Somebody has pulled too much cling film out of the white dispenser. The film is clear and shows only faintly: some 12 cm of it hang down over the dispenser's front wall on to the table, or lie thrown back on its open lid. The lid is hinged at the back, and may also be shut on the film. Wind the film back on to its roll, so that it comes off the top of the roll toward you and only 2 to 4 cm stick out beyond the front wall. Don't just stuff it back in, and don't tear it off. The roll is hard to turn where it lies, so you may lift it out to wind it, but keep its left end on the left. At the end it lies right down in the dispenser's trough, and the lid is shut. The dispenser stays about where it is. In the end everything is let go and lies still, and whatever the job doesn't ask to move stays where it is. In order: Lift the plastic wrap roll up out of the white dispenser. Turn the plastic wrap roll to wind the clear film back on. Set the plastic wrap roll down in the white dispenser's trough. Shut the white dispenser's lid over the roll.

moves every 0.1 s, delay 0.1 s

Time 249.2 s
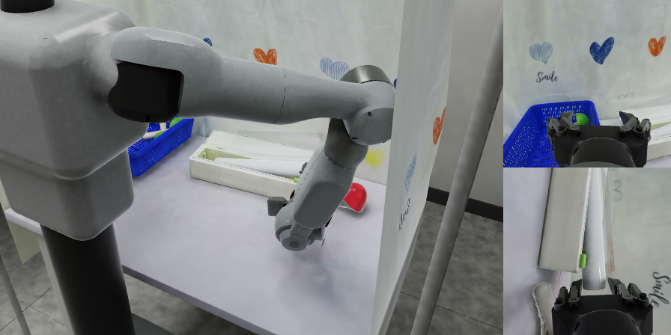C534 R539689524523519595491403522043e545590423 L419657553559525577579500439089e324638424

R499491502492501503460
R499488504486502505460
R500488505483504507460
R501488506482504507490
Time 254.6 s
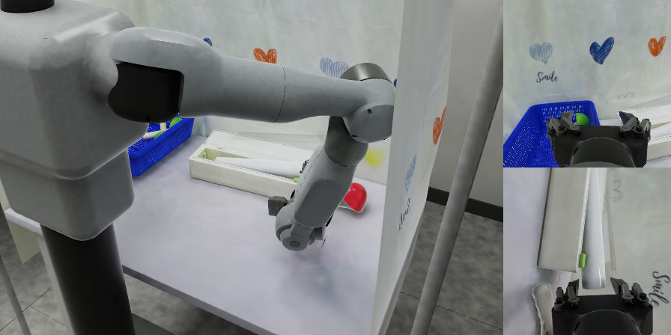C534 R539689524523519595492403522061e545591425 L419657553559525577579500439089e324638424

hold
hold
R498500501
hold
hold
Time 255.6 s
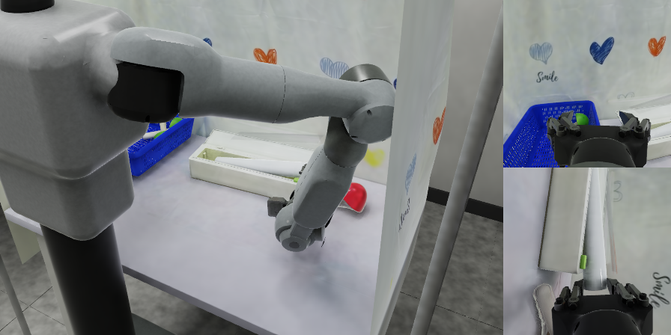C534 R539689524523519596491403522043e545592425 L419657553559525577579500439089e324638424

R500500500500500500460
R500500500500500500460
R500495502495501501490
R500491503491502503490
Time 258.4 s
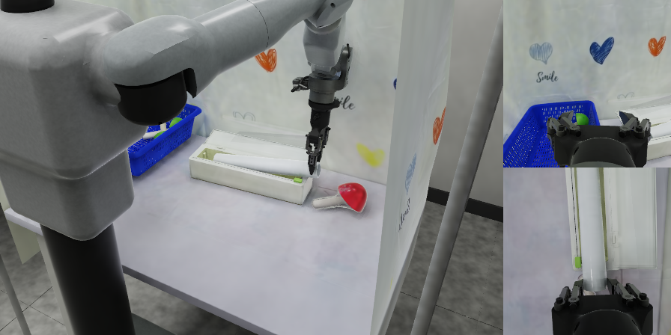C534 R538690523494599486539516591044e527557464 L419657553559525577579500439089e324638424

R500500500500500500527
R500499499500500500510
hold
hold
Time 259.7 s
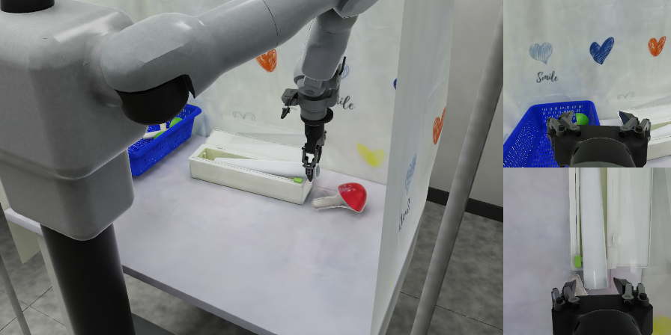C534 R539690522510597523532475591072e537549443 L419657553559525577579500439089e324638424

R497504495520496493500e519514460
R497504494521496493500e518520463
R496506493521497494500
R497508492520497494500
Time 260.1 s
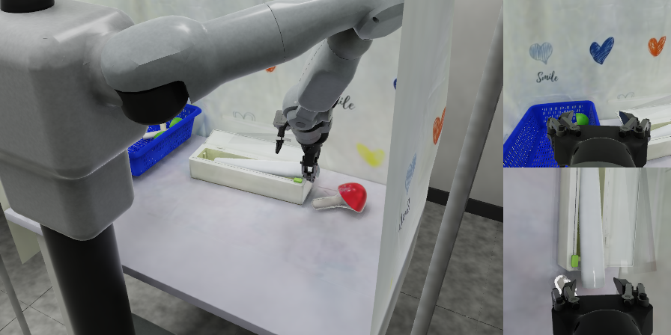C534 R539689523519582553521444580072e544554430 L419657553559525577579500439089e324638424

R498510492520496493500
R499511491519497493500
R499512491519497493500
R499510494520496493500
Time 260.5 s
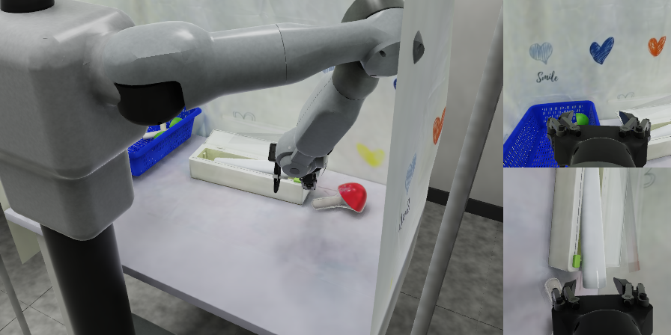C534 R539690524523559577509420559072e547567424 L419657553559525577579500439089e324638424

R501511494519496492500
R501510495519497492489
R499508497520497492489
R497504498515497494491
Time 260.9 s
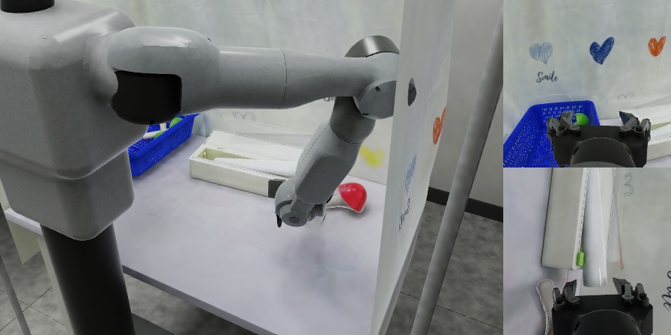C534 R540689524524529593496405531063e546583424 L419657553559525577579500439089e324638424

R496501499510497496500
R497497502506498498500
R498501501
R498501501
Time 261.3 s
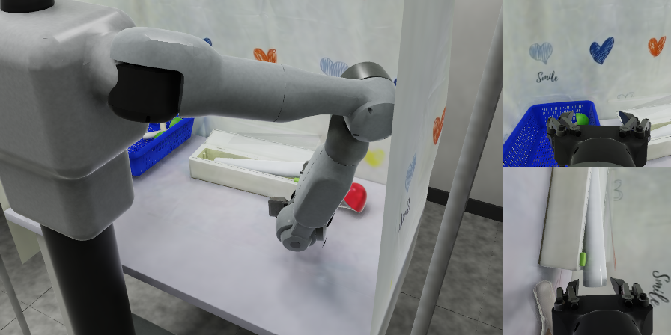C534 R540689523523520595491403522061e545591424 L419657553559525577579500439089e324638424

hold
hold
hold
hold
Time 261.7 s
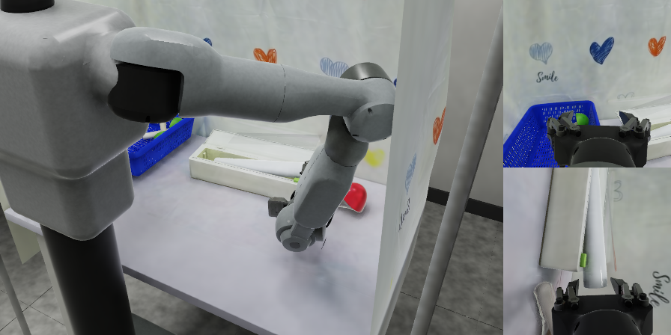C534 R539689523523520595491403522061e545591425 L419657553559525577579500439089e324638424

hold
R500499499500500500489
R500499497500500499489
R500499497500500500460
R500500498500500500460
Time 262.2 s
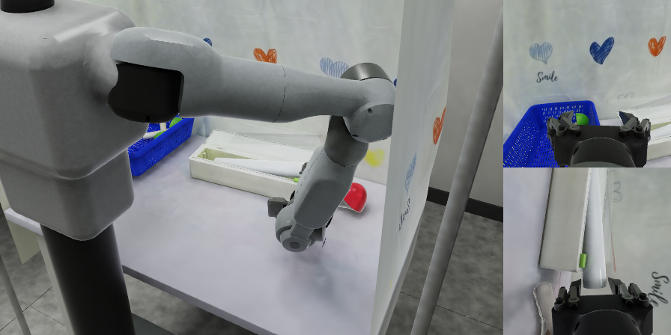C534 R539689523522519596491403522043e545591424 L419657553559525577579500439089e324638424

R500500498500500500460
R500500499500500500460
R500500499500500500460
R500495501495501501490
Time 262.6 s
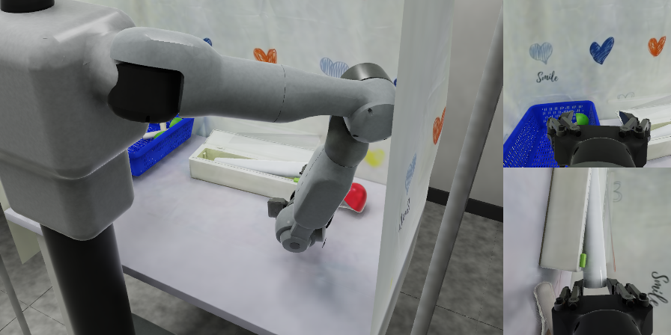C534 R539689523522519596491403522043e545589424 L419657553559525577579500439089e324638424

R500489502491502502490
R500486505486503504490
R501486506483504506490
R501487507483504506490
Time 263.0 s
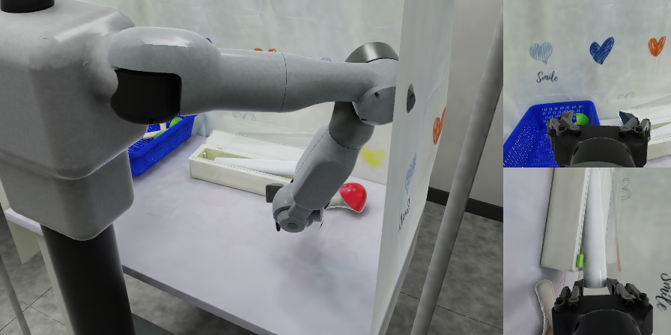C534 R539688523524540588498409542043e547578423 L419657553559525577579500439089e324638424

R501488508483504506490
R502491508483504507490e497457510
R501492507483503507490e494459515
R499495505487502505490
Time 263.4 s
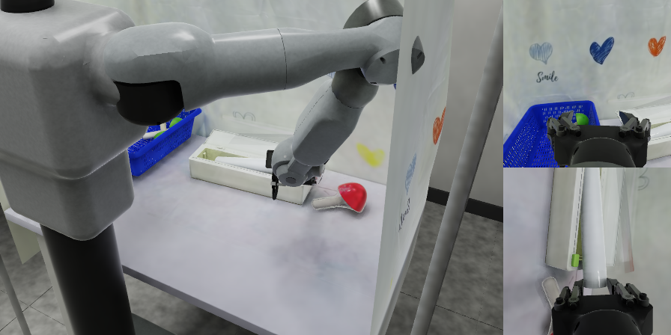C534 R539688523524565572511424565043e547564424 L419657553559525577579500439089e324638424

R498499502491501504490
R498501500495500502490
R501498502
R501498501
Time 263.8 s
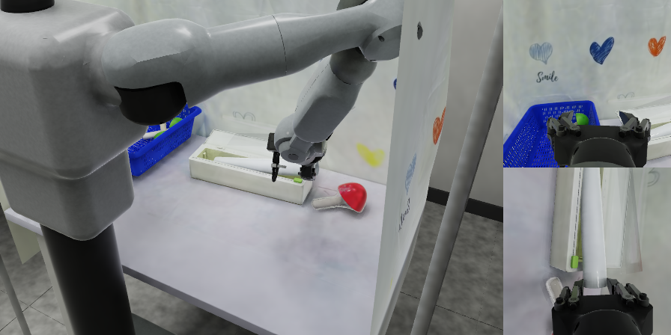C534 R538688523522572566514430571043e546558427 L419657553559525577579500439089e324638424

R501499501
hold
hold
R501502501501501501490
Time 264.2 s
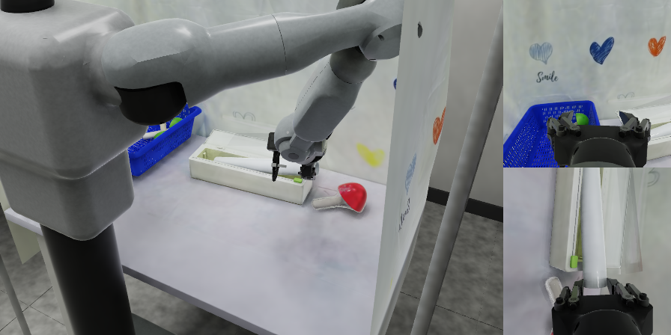C534 R539688523522572566513431571043e546558427 L419657553559525577579500439089e324638424

R501504500501501502490
R500503500501500502524
R500501500500500501524
R500500500500500500522
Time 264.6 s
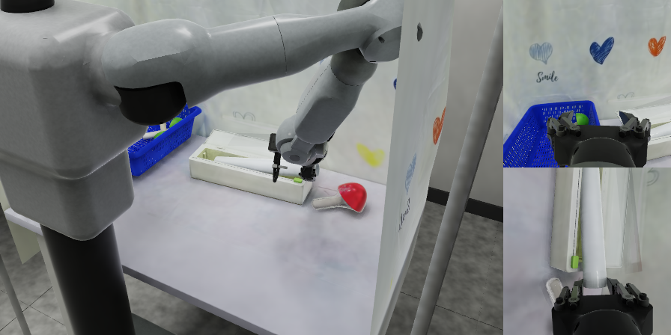C534 R539689523521571567515430570060e546558427 L419657553559525577579500439089e324638424

R500500500500500500507
hold
hold
hold
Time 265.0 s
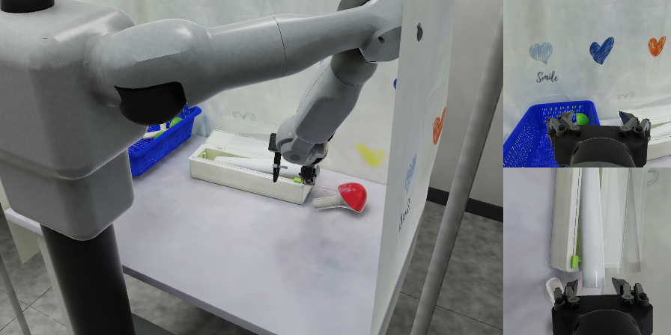C534 R539689523521572567515430570066e545557427 L419657553559525577579500439089e324638424

R501498504496501502500
R502495507491502504500
R503491513486502505500
R503492512482503507500
R503494510481503507495
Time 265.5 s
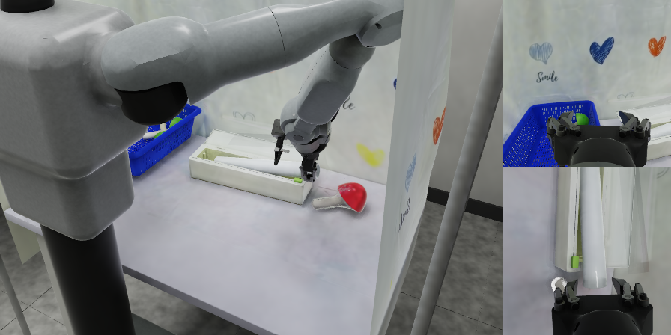C534 R539689523516586548524449583066e543552432 L419657553559525577579500439089e324638424

R503497508481503507495
R501500501485502506495
R500501498489502504500
R499503495494501502500
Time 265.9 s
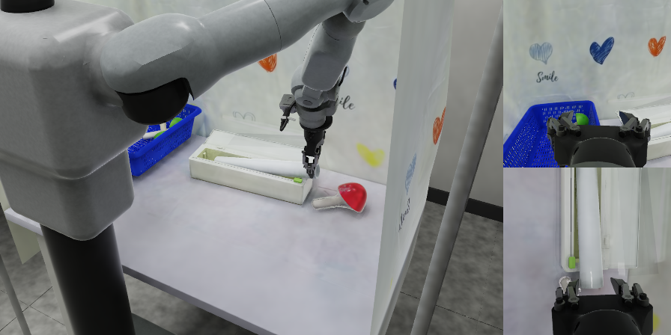C534 R539689523509596527532472590061e539547441 L419657553559525577579500439089e324638424

hold
R499502499
hold
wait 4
R501500499500500500490
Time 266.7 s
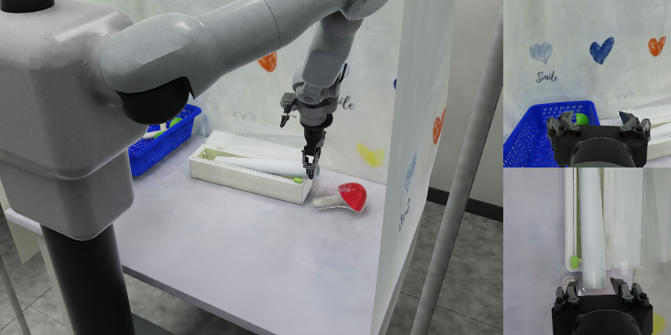C534 R539690523509596526532473591061e538547442 L419657553559525577579500439089e324638424

R501501499500500500490
R501501499500500500460
R501501499500500500460
R501500499500500500460
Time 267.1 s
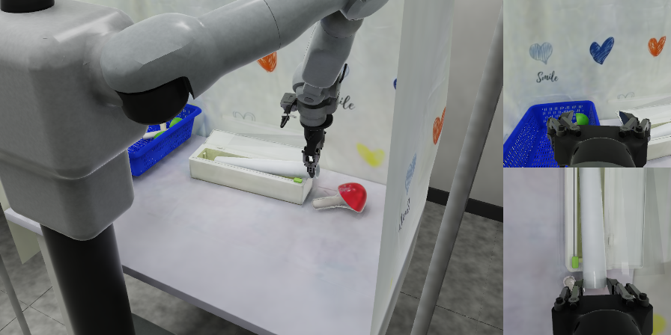C534 R539690523509596526531473591043e538547442 L419657553559525577579500439089e324638424

R501500499500500500460
R501500499500500500460
R502498503497501501490
R503495506494502501490
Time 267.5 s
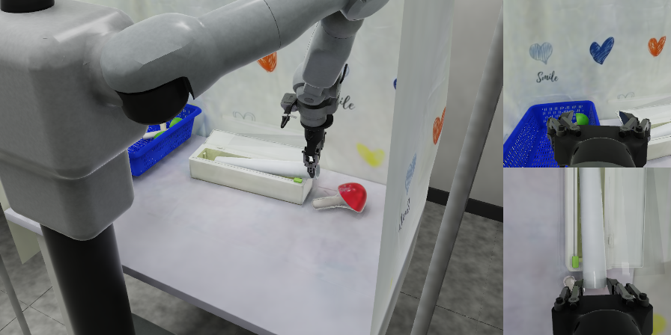C534 R539690522508597524532475591043e537547444 L419657553559525577579500439089e324638424

R502494509489502502490
R500494509486502503490
R500495509486502504490
R498497506487502504490
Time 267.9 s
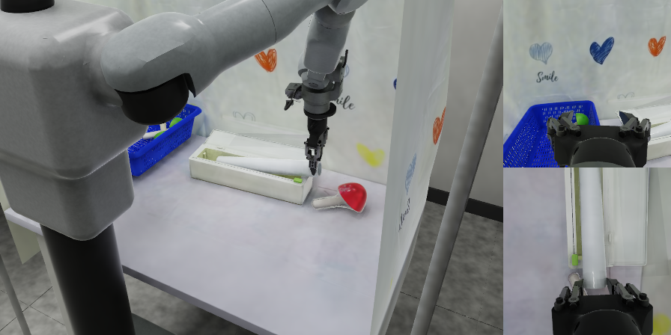C534 R540688523504600505537494593043e533548452 L419657553559525577579500439089e324638424

R497499502490502504490
R495500499492501503490
R496501499496500502490
R497501502
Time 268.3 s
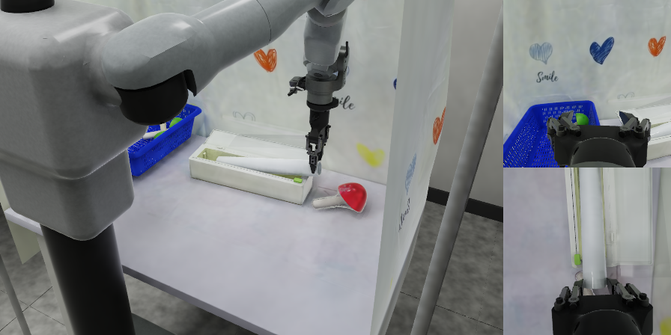C534 R539688522500600493539506592043e529551459 L419657553559525577579500439089e324638424

R497500501
R497500501
R497500501
R497500501
R497500501
R497500501
hold
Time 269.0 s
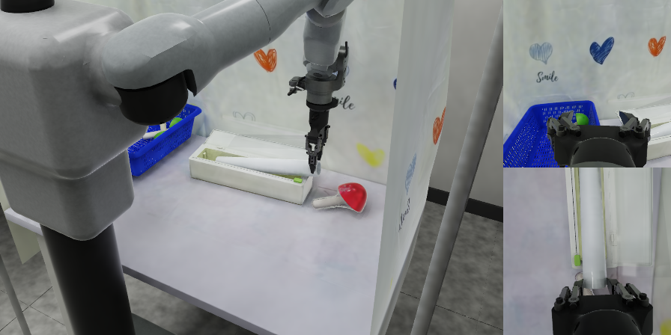C534 R539688523499600493538506592043e529551460 L419657553559525577579500439089e324638424

hold
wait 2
R495499502
R490499504
R482499507
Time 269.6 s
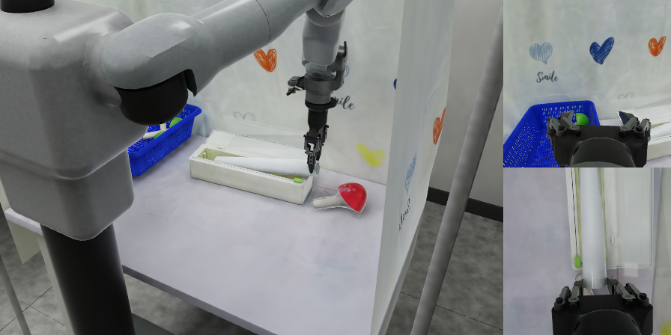C534 R537688523499600493538507592043e528551460 L419657553559525577579500439089e324638424

R477499509
R476500510
R479500510
R487504507501500501490
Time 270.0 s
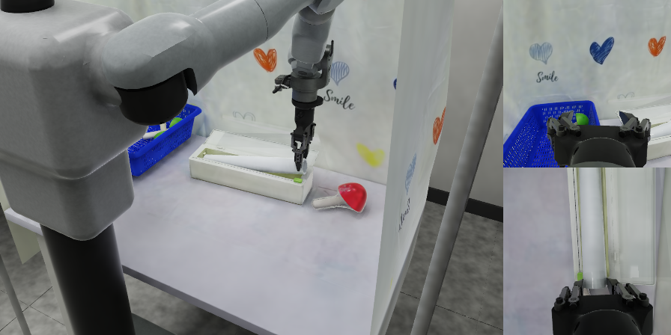C534 R528688526499600493538507592043e526551462 L419657553559525577579500439089e324638424

R493509503501500503490
R499514500502500505490
R500516500502501506490
R502516499502501506490
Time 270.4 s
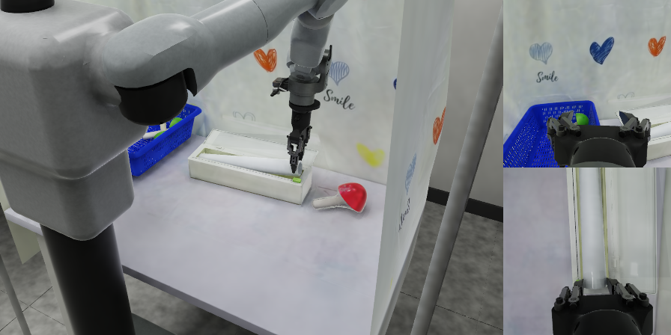C534 R527692527494600495538507592043e527554463 L419657553559525577579500439089e324638424

R503516499503501506490
R504513499502501505490
R504511498501501504490
R504506499
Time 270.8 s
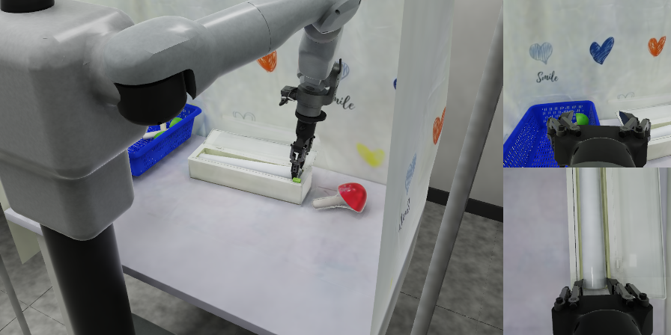C534 R527698527486599498537507593043e529559461 L419657553559525577579500439089e324638424

R503503499
R503501499
R503501499
R503501499500500500514
R502500500
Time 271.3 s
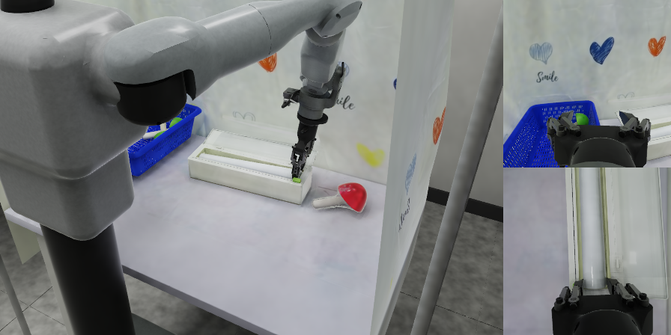C534 R527698527486599498537507593043e530560461 L419657553559525577579500439089e324638424

R502500499
hold
hold
hold
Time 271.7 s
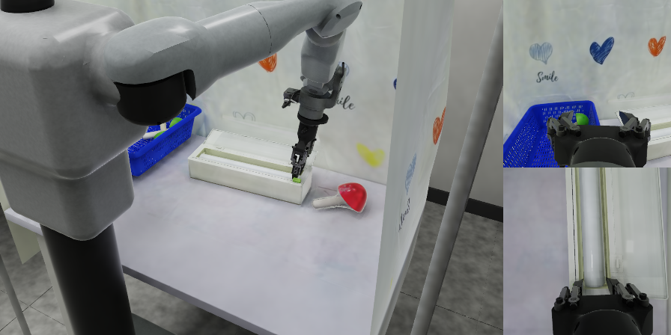C534 R527698527485599498537507593044e530560461 L419657553559525577579500439089e324638424

R503495499500500499496
R504490499
R507481500500500500492
R507474500501500501494
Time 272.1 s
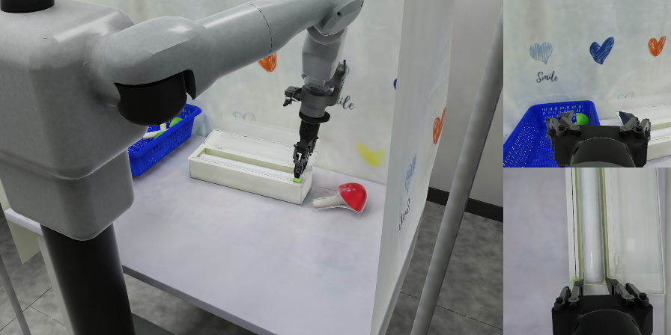C534 R529695526486599497538508592041e531558458 L419657553559525577579500439089e324638424

R517476503508499503480
R525481504514499507483
R529493509517500509468
R528502516517500509476
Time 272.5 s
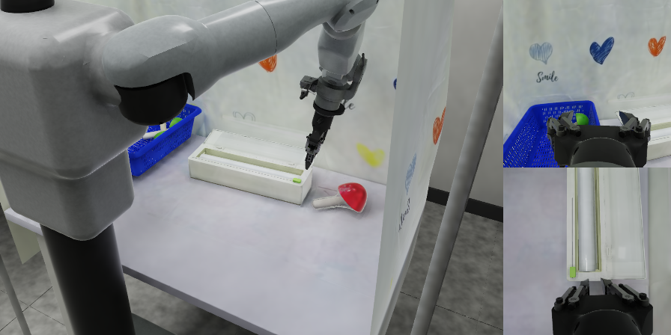C534 R538688528479597513535495594014e536557451 L419657553559525577579500439089e324638424

R521514521516499508487
R517521523515499507500
R510524521513500507500
R506522518511500506500
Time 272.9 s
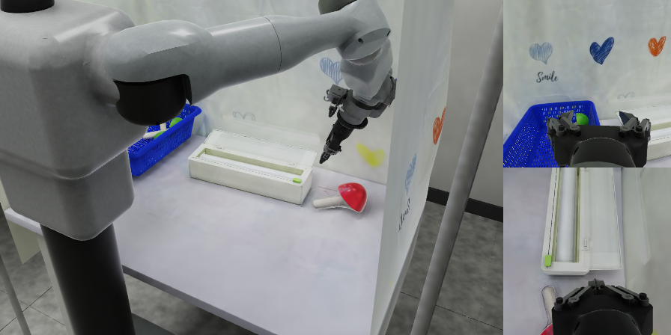C534 R545694537468589533535478591000e540568446 L419657553559525577579500439089e324638424

R502519515509500505500
R499512510505500503500
R497510509503500502500
R495508511503499502500
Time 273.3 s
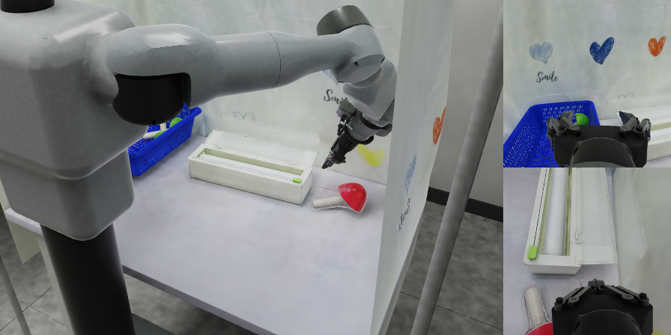C534 R547699541465585540536473589000e539577447 L419657553559525577579500439089e324638424

R495509509503499502500e498518501
R494508507e499516499
R495506507502500502500
R496505506
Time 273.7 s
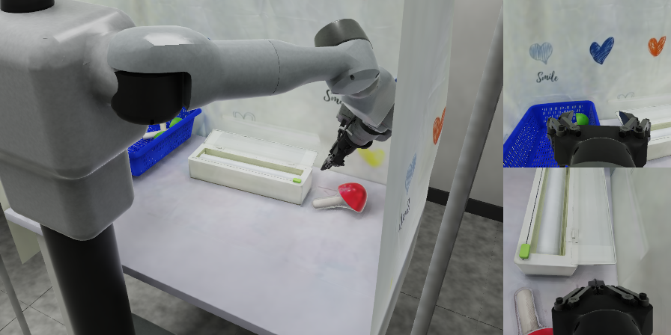C534 R547702543463583542536471589000e538583448 L419657553559525577579500439089e324638424

R495505506502500501500
R494505507503499502500
R495504506
R496503504
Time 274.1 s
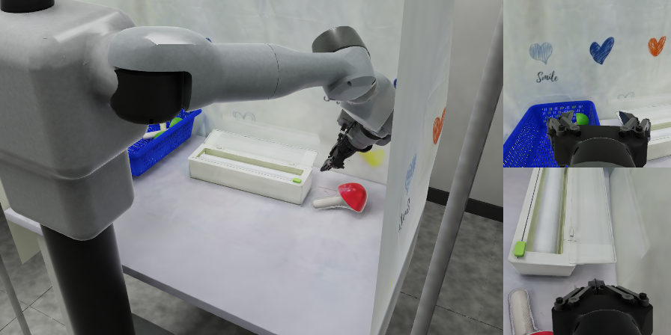C534 R547705544463582544536469588000e537586449 L419657553559525577579500439089e324638424

R495500504
R495498504
R495498503
R496499502
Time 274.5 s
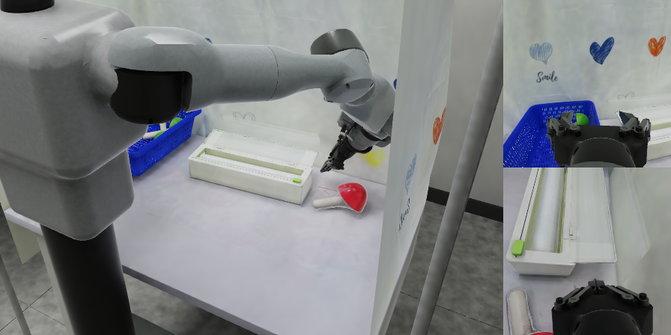C534 R546705544462582544536469588000e537587449 L419657553559525577579500439089e324638424

R498499502
R499499502
hold
hold
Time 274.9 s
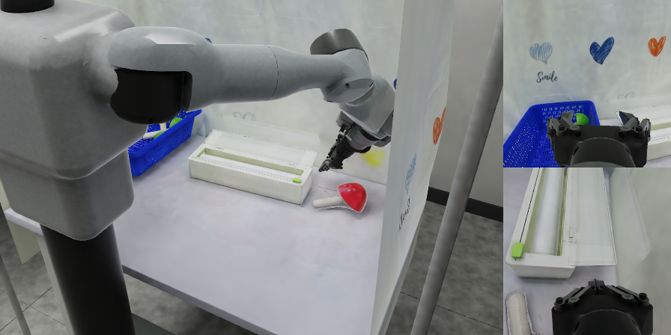C534 R545705545462581544535469588000e537586449 L419657553559525577579500439089e324638424

hold
R492499503
R484497507
R483493507
R489489507
R496482504
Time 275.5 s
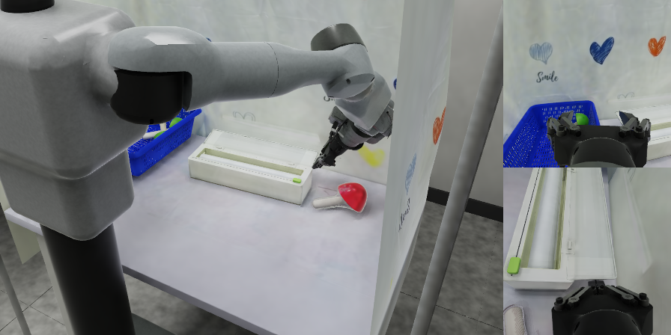C534 R540703547462581544536469588000e538583449 L419657553559525577579500439089e324638424

R498476501
R496473495
R495474490e513478477
R495478486e512482475
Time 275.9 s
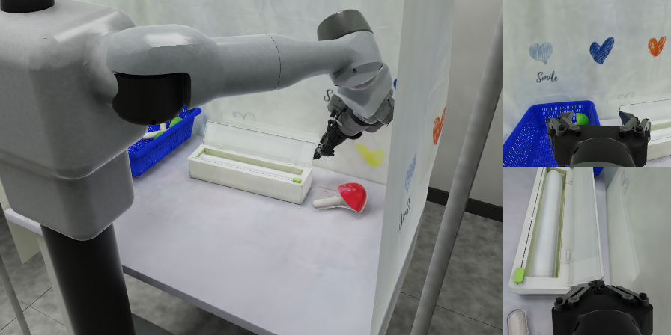C534 R539694546462582543535469588000e540576445 L419657553559525577579500439089e324638424

R495481486
R497489491
R500496496
R502500498
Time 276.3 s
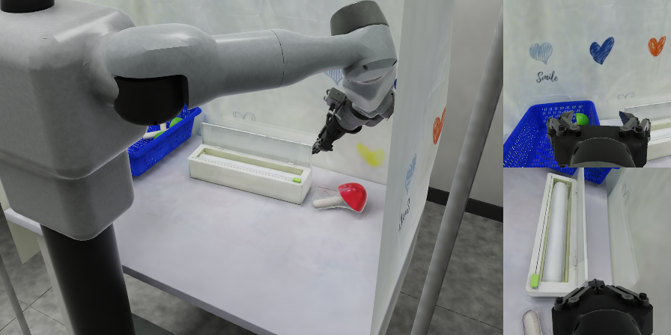C534 R537689543461581544536469588000e543572439 L419657553559525577579500439089e324638424

R501501498
R501501498
R501501498
hold
hold
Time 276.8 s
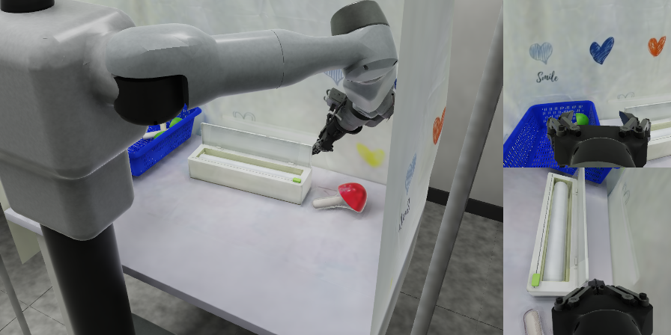C534 R537689543462581544536469588000e543572439 L419657553559525577579500439089e324638424

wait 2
R499498496
R497495491
R494494485
R493495482
